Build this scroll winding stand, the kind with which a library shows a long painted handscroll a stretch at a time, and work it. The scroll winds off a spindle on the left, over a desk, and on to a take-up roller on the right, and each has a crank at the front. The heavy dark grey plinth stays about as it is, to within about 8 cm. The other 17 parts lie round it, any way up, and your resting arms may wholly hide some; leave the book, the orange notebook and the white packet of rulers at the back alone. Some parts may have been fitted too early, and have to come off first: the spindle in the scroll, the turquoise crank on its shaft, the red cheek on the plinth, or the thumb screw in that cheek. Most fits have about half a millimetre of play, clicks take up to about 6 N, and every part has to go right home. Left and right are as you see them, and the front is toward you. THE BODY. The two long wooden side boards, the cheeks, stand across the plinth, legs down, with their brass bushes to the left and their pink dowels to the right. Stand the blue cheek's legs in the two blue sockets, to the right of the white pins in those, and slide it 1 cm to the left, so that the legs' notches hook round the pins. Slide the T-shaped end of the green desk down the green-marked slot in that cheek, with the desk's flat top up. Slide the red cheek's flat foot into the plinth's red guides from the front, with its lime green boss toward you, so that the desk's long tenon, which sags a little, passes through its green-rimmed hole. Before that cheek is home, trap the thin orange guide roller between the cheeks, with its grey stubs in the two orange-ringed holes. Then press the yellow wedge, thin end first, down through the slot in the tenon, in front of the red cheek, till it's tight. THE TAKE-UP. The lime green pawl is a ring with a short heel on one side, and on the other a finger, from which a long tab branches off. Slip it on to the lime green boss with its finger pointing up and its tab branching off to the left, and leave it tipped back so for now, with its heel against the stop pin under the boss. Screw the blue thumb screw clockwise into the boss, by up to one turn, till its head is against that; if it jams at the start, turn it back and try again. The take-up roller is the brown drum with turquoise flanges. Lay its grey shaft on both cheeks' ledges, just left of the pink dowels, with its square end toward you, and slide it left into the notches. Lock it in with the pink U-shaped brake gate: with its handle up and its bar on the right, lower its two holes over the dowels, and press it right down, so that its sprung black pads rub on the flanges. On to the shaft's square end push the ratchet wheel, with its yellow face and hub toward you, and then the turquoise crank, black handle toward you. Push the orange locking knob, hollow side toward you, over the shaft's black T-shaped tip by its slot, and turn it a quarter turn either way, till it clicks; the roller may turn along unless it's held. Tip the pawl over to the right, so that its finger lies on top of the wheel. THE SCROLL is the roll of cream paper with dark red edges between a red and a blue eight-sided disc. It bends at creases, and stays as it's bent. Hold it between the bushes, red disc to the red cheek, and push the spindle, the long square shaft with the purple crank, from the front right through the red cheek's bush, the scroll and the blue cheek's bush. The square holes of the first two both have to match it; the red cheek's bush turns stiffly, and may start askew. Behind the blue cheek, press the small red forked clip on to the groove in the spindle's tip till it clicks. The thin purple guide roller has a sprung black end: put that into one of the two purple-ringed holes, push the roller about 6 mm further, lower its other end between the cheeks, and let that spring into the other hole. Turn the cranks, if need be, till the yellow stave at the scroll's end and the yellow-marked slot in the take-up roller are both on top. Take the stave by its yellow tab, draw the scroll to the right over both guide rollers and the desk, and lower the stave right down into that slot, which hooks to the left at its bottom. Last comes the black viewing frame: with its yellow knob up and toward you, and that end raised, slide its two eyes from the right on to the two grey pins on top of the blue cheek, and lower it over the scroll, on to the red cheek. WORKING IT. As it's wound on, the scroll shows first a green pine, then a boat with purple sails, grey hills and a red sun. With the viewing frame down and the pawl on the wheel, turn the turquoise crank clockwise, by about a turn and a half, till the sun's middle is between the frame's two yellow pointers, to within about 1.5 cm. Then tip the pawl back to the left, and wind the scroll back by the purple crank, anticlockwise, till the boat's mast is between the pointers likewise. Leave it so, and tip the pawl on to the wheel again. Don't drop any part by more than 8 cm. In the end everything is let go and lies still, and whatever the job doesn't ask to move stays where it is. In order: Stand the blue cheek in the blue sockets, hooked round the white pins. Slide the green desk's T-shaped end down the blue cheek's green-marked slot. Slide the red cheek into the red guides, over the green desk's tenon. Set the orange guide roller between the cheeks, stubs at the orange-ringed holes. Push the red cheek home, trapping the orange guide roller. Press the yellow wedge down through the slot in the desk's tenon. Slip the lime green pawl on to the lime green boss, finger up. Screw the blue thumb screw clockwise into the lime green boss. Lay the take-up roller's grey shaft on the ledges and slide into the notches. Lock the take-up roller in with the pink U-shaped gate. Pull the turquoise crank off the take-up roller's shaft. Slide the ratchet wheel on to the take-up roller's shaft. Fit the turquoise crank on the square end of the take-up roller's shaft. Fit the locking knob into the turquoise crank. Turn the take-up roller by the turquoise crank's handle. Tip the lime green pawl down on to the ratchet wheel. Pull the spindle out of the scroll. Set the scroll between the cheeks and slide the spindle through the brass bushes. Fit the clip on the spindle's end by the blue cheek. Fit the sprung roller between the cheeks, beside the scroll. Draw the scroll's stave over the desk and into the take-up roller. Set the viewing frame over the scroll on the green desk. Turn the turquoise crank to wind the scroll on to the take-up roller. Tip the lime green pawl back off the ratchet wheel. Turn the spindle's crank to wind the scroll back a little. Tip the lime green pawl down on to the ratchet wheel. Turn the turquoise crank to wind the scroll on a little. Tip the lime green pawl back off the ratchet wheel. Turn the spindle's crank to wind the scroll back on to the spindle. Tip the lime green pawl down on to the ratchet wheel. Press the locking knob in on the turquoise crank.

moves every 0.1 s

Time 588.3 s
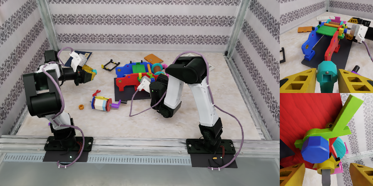C544 R523684468513507599535407502056 L444659452583529548550502413024

R516505475498508500500
R513501480498505501500
R509499484499503501500
R505498486499500500500
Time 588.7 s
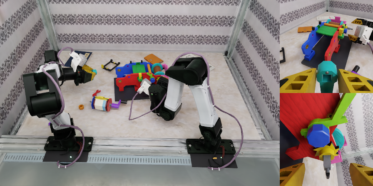C544 R524684464515508599536407502056 L444659452583529548550502413024

R502500487
R502500488499499499500
R501498488499498500500
R503498489
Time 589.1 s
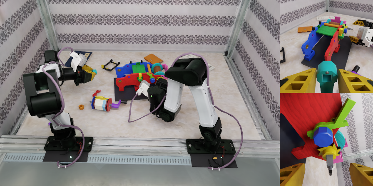C544 R522684462512508599536407503056 L444659452583529548550502413024

R504498491
R506498493
R507499494
R507499494
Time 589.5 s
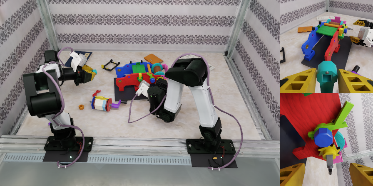C544 R522684461511508599536407503056 L444659452583529548550502413024

R507499494
R506500495
R504502496
R503503498
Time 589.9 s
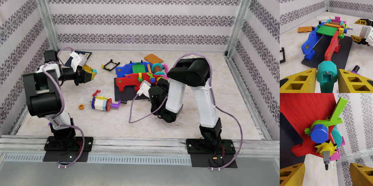C544 R523683460511508599537407503056 L444659452583529548550502413024

R502502499
hold
hold
hold
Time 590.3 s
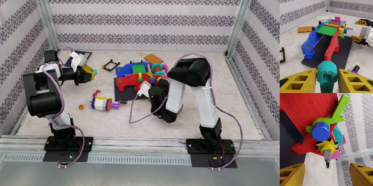C544 R523684460512509599536407504056 L444659452583529548550502413024

hold
R509498488499501501500
R519496477499501503500
R526493468498502505500
R519495477499503505500
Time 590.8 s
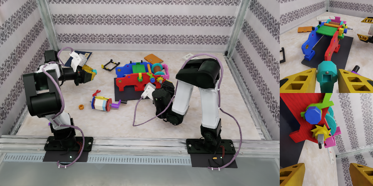C544 R528681453511510599539408505056 L444659452583529548550502413024

R519496481498504505500
R522499482497505504500
R526499480496505504500 L507502500501497500490
R526498481496505505500 L514504499502494501490
